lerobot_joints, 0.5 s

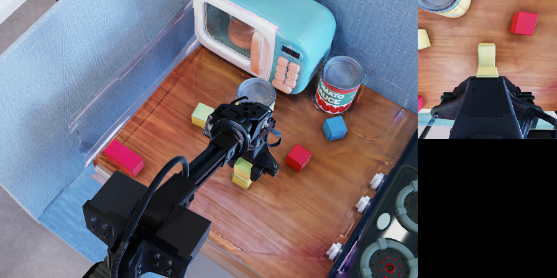R joints 8 13 22 1 52 3, 310 42 64, 2 0 -100, 7 -100 0, 29. Camera 6 -122 848, 35 27 -90, 62 -79 0
{"j1.pos": 8.3, "j2.pos": 12.9, "j3.pos": 22.2, "j4.pos": 1.0, "j5.pos": 52.3, "j6.pos": 3.1, "grip.pos": 56}

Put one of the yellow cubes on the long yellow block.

{"j1.pos": 8.6, "j2.pos": 14.3, "j3.pos": 22.9, "j4.pos": 1.4, "j5.pos": 50.9, "j6.pos": 2.7, "grip.pos": 0}
